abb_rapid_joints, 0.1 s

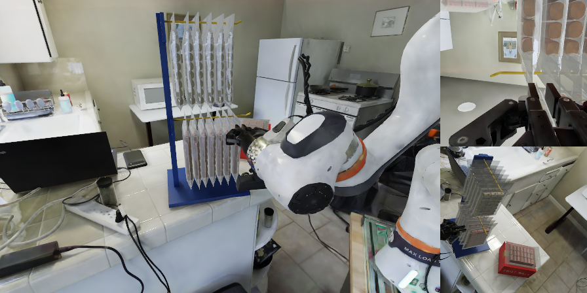R joints 4 -9 38 -140 -87 97 133, 511 111 249, 70 -72 -2, 72 70 2, 16. Camera 264 652 466, 46 -78 -42, -86 -51 0
MoveAbsJ [3.5,-9.4,37.6,-139.8,-87.2,96.9,132.7], vmax, fine, tool0;
g_MoveTo 15.5;

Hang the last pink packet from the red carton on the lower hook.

MoveAbsJ [4.4,-11.4,38.2,-141.3,-86.1,96.4,131.9], vmax, fine, tool0;
g_MoveTo 16.4;
